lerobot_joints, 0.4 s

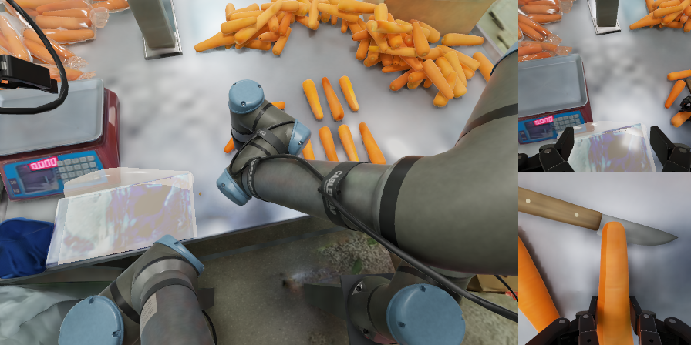R joints -39 -112 -116 -41 91 112, 433 23 20, 0 0 -100, -88 -48 0, 39. L joints -46 -54 -110 -85 73 41, 373 364 431, 47 1 -88, 0 -100 -1, 87. Camera 76 1 752, 39 -1 -92, -3 -100 0
{"right_j1.pos": -39.4, "right_j2.pos": -111.7, "right_j3.pos": -116.2, "right_j4.pos": -41.0, "right_j5.pos": 90.9, "right_j6.pos": 112.0, "right_grip.pos": 44, "left_j1.pos": -45.7, "left_j2.pos": -54.0, "left_j3.pos": -109.9, "left_j4.pos": -85.3, "left_j5.pos": 72.7, "left_j6.pos": 41.1, "left_grip.pos": 99}

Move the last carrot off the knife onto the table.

{"right_j1.pos": -40.1, "right_j2.pos": -102.6, "right_j3.pos": -111.8, "right_j4.pos": -54.4, "right_j5.pos": 91.2, "right_j6.pos": 107.9, "right_grip.pos": 0, "left_j1.pos": -45.7, "left_j2.pos": -54.0, "left_j3.pos": -109.9, "left_j4.pos": -85.3, "left_j5.pos": 72.7, "left_j6.pos": 41.1, "left_grip.pos": 100}
